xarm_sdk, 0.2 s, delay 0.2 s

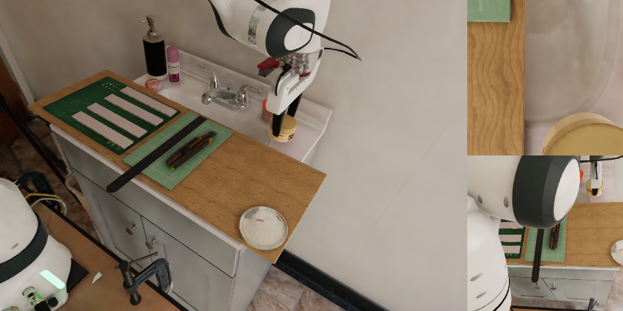R 570 -236 62, -1 0 -100, 100 -2 -1, 69. Camera -36 -420 533, 63 34 -70, 53 -85 7
arm.set_servo_cartesian([570.3, -235.8, 62.4, -179.2, 0.2, 88.7])
arm.set_gripper_position(712)

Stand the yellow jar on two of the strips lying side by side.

arm.set_servo_cartesian([488.6, -141.3, 96.8, -179.7, -0.2, 88.6])
arm.set_gripper_position(565)
